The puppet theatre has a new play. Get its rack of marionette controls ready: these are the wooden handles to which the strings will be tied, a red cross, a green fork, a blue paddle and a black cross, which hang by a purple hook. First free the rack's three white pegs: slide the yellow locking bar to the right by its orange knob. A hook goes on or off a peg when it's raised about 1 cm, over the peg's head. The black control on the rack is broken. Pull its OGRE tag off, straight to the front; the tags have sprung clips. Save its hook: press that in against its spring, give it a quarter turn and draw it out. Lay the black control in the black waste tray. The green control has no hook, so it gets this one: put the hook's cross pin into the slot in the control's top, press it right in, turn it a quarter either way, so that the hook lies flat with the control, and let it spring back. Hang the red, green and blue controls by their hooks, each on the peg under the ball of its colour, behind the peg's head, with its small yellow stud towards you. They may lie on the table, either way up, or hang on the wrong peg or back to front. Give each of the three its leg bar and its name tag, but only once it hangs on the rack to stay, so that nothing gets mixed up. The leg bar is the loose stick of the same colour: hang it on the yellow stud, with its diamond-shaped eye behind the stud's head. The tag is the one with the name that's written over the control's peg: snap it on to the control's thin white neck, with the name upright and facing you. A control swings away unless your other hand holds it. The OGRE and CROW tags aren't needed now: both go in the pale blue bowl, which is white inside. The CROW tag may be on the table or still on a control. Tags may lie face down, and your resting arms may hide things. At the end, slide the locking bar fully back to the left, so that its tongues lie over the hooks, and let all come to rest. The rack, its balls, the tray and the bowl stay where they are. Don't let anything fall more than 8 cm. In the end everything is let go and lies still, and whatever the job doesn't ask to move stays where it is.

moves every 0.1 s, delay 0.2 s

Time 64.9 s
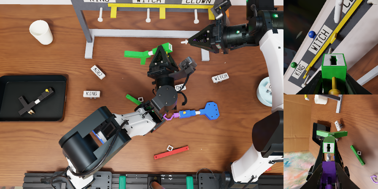C571 R540653342414548516550585514013 L522665345496488599557581512023

R498514505496501499490 L513495508506507508490
R499514505496501499490 L511493506505506505490
R499513504496501499490 L510493504504505504490
R499512504497501499490 L508492503503504501490
R500511505497501498490 L507492502503503500490
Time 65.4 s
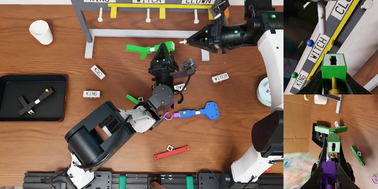C571 R540654342414548516550585514013 L524666347503485599549586512023

R500511504497501498490 L506493502503502499490
R500510504497501498490 L505493502502502499490
R500509504 L504494503
R500508504 L503492502
R501505503 L502494502
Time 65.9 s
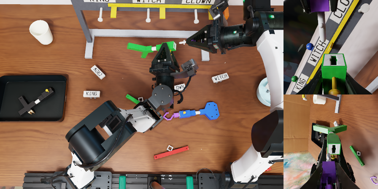C571 R539655342414549516551585512013 L525666347506484598549586512023

R500501501 L502496501
L501498500
hold
hold
hold
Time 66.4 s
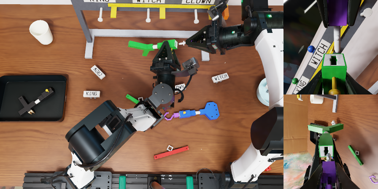C571 R539657343415550515552585511013 L525664348506483598550586512023

R499499500501499501490
R498499501
R496500501500497502490
R495500501499495502490
R496499501500496502490
R497494501503497502490
R498491499504498502490
R498490499504498502490
R498490499504498502490
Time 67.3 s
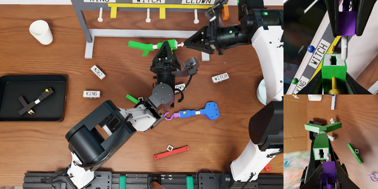C571 R539660343415551512552585509013 L525664348506483598550586512023

R498491500503498502490
R499494499
R499497499
hold
hold
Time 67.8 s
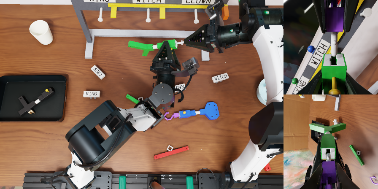C571 R538657343413549512550586513013 L525664348506483598550586512023

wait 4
R499501502501500500490
R498502502
R496503503501499500490
R495504503
R494505504
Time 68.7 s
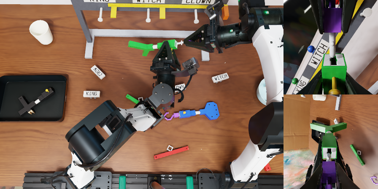C571 R537657343413548511550586513013 L525664348506483598550586512023

R494505504
R494507502
R495507501 L502500499
R497507500 L502500499
R498508499 L503500499
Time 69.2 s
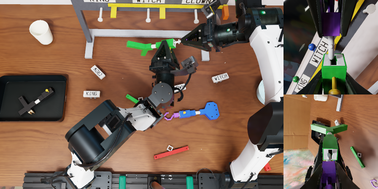C571 R536657344413548512550585516013 L524664349504483598550586513023

R498507499 L503500499
R498507499 L503500499
R498507500 L503500499
R498506499 L503499499
R499504498 L502500499
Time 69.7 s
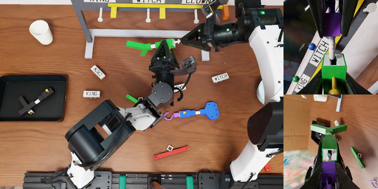C571 R535658345413548512550586515013 L524664349504483598550586513023

R499503499 L502499499
R499502499 L502499499
hold
hold
L498500499
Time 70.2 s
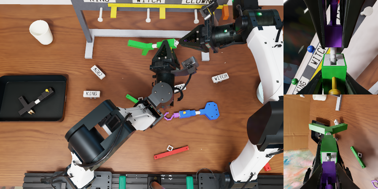C571 R535659344413548511549586514013 L525664349506483598549586512023

L498500499
L498500500
L497500500
L497500500
L497500500
L498500500
R500500500502500500490
R499500500
R497501500503499500490
R496502500504499498490
R495502500501501498490
R496502500497503498490
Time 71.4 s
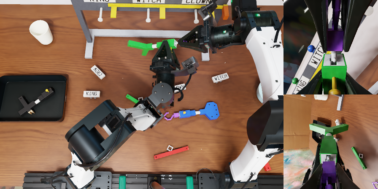C571 R533660344412546510548587516013 L525664348505483598549586512023

R496502500496504498490
R495503500496504498490
R495503500499502498490
R494504500502500497490
R495504500502500497490 L502499500
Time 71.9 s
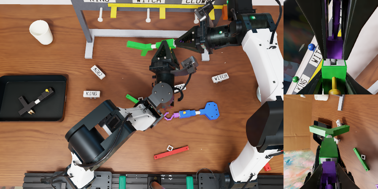C571 R531660345412546511547587512013 L524665348504483598549586513023

R497503500502500497490 L503499499
R498503499501500497490 L503499499
R498503499501500497490 L503499499
R498502499501500497490 L503499499
R498503499501500497490 L503499499
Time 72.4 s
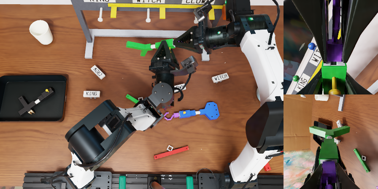C571 R530661345412546511547587513013 L524665348503483599549586513023

R499502500 L503499499
R499502500 L503499500
R499502500 L502499500
R499502500 L502499499
R499502500 L502499500
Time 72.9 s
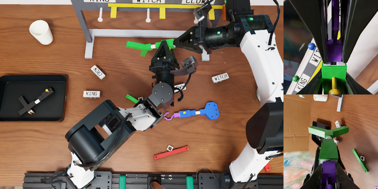C571 R531661345413547512549586514013 L524665348503483599549586513023

L502499499
L502498499
L502498499
R499501500480511503490 L502499500
R499501500461521506490 L503499500
R499501499444530509490 L503500500
R499501500436535510490 L503500499
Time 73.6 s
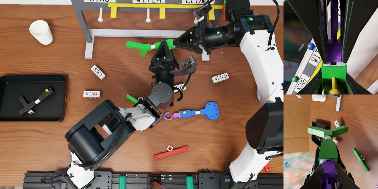C571 R530661345413548512548588500013 L524665349504483599549586513023

R499501500432537511490 L503500499
R499501499429538511490 L503501499
R499502499428539512490 L503501498
R499502499428539512490 L503501498
R499502499444530509490 L503501498
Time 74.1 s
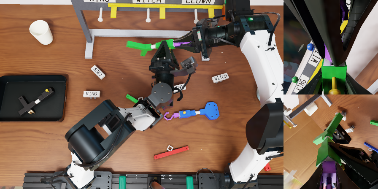C571 R530661345413548512522559422013 L524665349505484599549586512023

R499502499459521507490 L503501498
R499502499475512504490 L503501498
R499502499485507503490 L502501499
R500501498492504502490 L502501499
R501501498495502501490 L502501499
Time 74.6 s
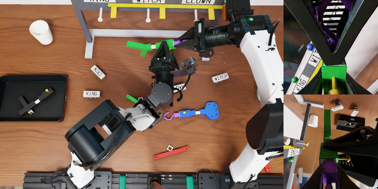C571 R530661345414549513496518402013 L524665348505483598549586512023

R504500498498500501490 L502501499
R507500498501498500490 L502502499
R508499499 L502503500
R508497500 L501502500
R504497502 L498501502
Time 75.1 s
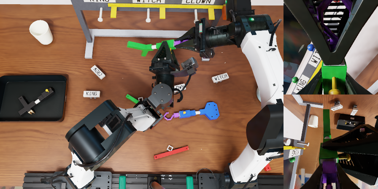C571 R532660344414549512496517402013 L525665348506483598550586512023

R503498503 L498502503
R503498503 L498502503
R503498503 L497501503
R503498503 L498501503
R503498503 L498501502
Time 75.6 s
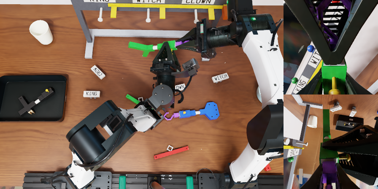C571 R532660344414550512497519402013 L525665347506482598550586512023

R503498503500500502523 L498501502
R502498502500500502523 L497501502
R502498502501500502516 L497500502
R501497502 L496502501
R501495502 L494504501499497500490
R501496501 L494504501499497500490
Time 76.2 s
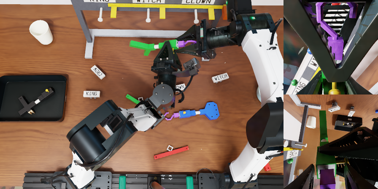C571 R532661344414549510497517401035 L527664348507482598550586512023

R501496502 L494504501499497500490
R501497501 L494504501499497501490
R506495500 L495504501
R511493499 L496504501
R522487497 L497503500
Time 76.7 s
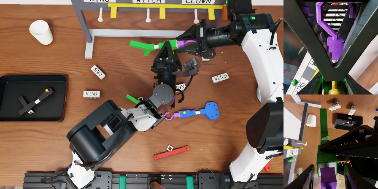C571 R532660344413548511498518402035 L526664348507482598550586512023

R530483495 L498503500
R536488493503500497500 L494504501499500498490
R538495491506500495500 L490505502499500496490
R526500493506499495500 L491505501499501496490
R525508488507500492500 L481507504498501492490
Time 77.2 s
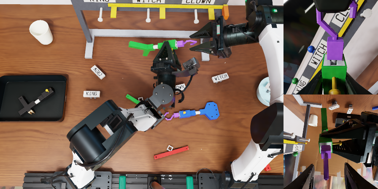C571 R544655341414549513495516401035 L526665348506482598550585513023

R527513481507501489500 L473507506497501487490
R530518474506503487500 L470505506497502485490
R533518472507503485506 L470499505498503481490
R532520470506502484506 L471495504499505479490
R533524470505502483500 L470493504499505478490
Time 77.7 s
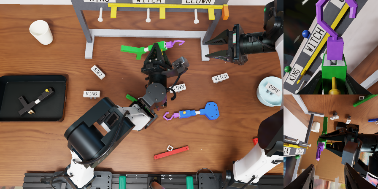C571 R556658336419555519493524403038 L516671350501487599558581510023

R534527470504502482500 L469495504499505478490
R534527470503501482500 L470496504499505478490
R534527470502501482500 L471496504499506478490
R534527469501500482505 L471497504498506478490
R534527469500500482505 L472497503498506478490
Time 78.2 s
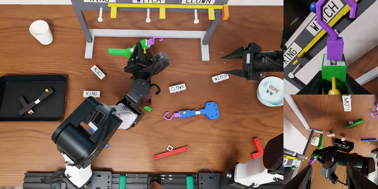C571 R569666327430567527494531405040 L502674353498491600575566508023

R534527468500499482500 L472496503499506478490
R534527467499499483500 L473497503499506478490
R534527467498498483500 L473499503499506479490
R534527468498498483500 L473499503499506479490
R533528467497497484506 L473498503498506479490
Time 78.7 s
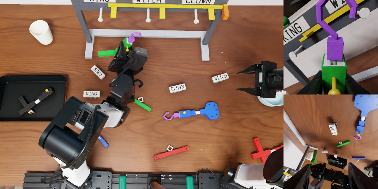C571 R583674317444577529497534406045 L488676356497495600588548505023

R533527466496496484506 L474498503498506478490
R533527466495496485500 L475497502499506478490
R533527466494495485500 L475498502499506478490
R532527465493495486500 L475500502498506479490
R532526465493495486500 L475499502499506479490
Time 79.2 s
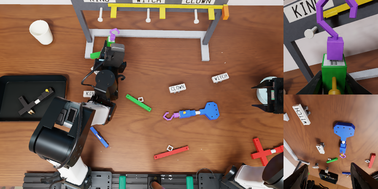C571 R597683307456586527503532405050 L475680359496500600596527504023

R532527465492494487505 L480497504500506481490
R531527464491494488505 L485497506499507484490
R530528464489494489500 L489497508499506486490
R530529463488494491500 L495495509500506489490
R530530463487493492500 L499491511502505491490
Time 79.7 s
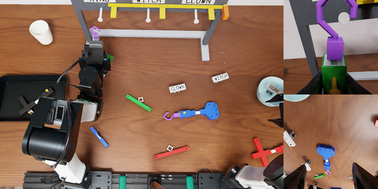C571 R611690297469592523510527404054 L464683361498505600600507502023

R529530462487493493500 L502492511502504494490
R528530462486493493500 L502495508501503496490
R527529462486493495500 L501495506501503497490
R524526464486493496500 L501494505501502497490
R517521471488494497500 L501494504501502497490
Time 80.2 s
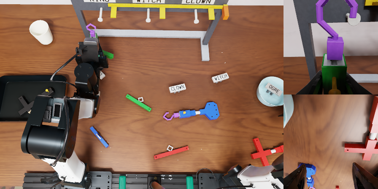C571 R625699288477596513516517403054 L463682363500504600600502500023

R514517475489494497500 L501494504501502498490
R513514477490495498500 L501494504501502498490
R512513478491496498500 L500494503
R512511481492497498500 L500496501
R510508484493497498500 L500497500
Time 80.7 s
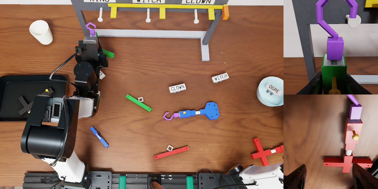C571 R631705280478598504521508403054 L463681364501504600600500499023

R509507486493497498500 L500498500
R510506487494498497500 L500497500
R510505488494498497500 L500497500
R510505488494498498500 L499497500
R509504489494498498500 L500498500
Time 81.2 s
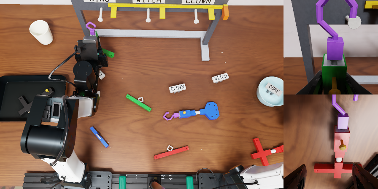C571 R634708277479598500524505403054 L463681364502504600600499498023

R507503491495499498500 L500498500
R505501492496499498500 L500498500
R505501493496499498500 L500498500
R505501494496500498500
R504501494496500498500 L500498500
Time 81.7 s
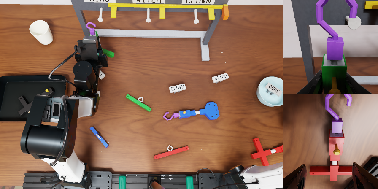C571 R635708276479598498525504403054 L463681364502504600600499498023

R503501495497500498500
R502500496
R500500497
hold
hold
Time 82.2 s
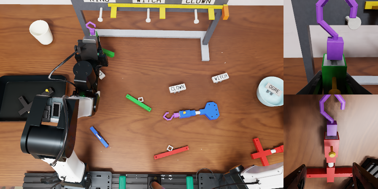C571 R637709275482598495525500403054 L463681364502504600600499498023

hold
hold
L500499504
L500499508501500499490
L500500517500500498490
L499505523
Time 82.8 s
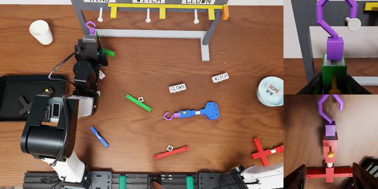C571 R637709275482598495525500403054 L464679366502502600600499498023

L499512528497500498490
L499517529496500499490
L500518524496500499490
L500516518497500499490
R498504500 L499516510497501500490
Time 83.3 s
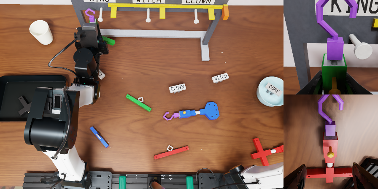C571 R637709275482598495525500403054 L464676376501500600600498499023

R498508499 L498517505496501500490
R495517497501501501500 L499518503496501500490
R494523496501502502500 L500518502496501500490
R493518496501502503500 L500517502496501500490
R493517498500501503500 L502518502496501500490
